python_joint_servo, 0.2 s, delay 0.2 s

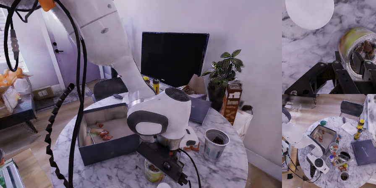R joints -22 30 -7 -128 22 155 -49, 449 -256 60, 0 10 -100, 1 100 10, 29. Camera 140 -434 571, 67 59 -45, 65 -76 -4
arm.servo_j([-0.384, 0.522, -0.122, -2.239, 0.390, 2.707, -0.852])
arm.gripper.move(0.029)

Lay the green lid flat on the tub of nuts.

arm.servo_j([-0.267, 0.317, -0.157, -2.364, 0.321, 2.643, -0.705])
